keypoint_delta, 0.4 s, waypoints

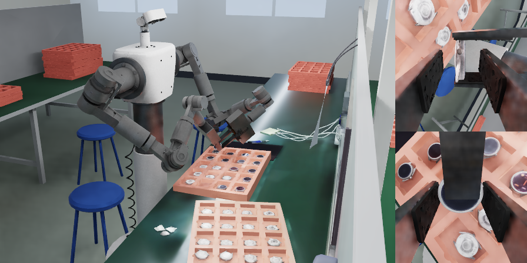R 94 766 1896, 44 81 39, 46 17 -87, 41. L 113 759 1903, -76 57 -30, -45 -80 -39, 34. Camera 888, 0 34 94, 100 0 0

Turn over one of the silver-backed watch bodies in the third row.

R500500500503501495497499505 L526480509498498500502505503
